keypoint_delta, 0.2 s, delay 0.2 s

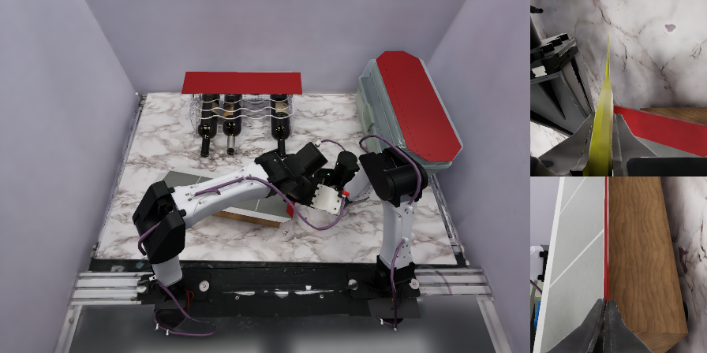R 79 784 409, -99 4 9, 6 98 21, 2. L 115 711 339, 52 85 10, -36 32 -88, 7. Camera 852, 0 87 49, 100 0 0

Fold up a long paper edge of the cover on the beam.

R501500499500504502500496499 L481509434494502490490510478
